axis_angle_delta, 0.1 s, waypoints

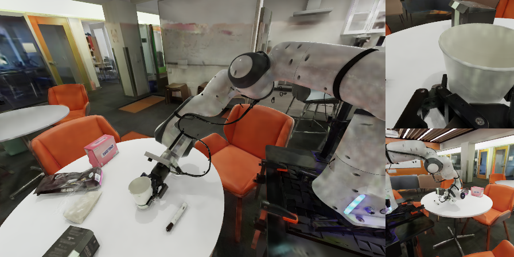R 663 147 32, 18 92 -34, 98 -19 0, 76. Camera 294 451 587, 33 -81 -48, -93 -36 -4

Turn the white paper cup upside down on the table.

position: 0.0 0.4 0.0; rotation: 0.54 0.07 -0.84 0.2; gripper: 7.6
